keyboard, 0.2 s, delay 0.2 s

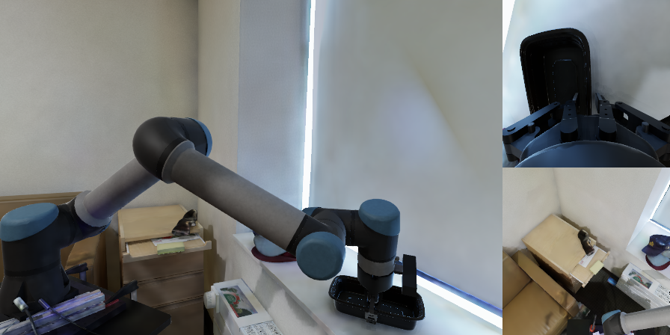R 301 427 663, 15 93 33, -40 37 -84, 29. Camera 506, 0 13 99, 100 -2 0

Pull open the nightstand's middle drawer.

> a4 r21 s8 z6
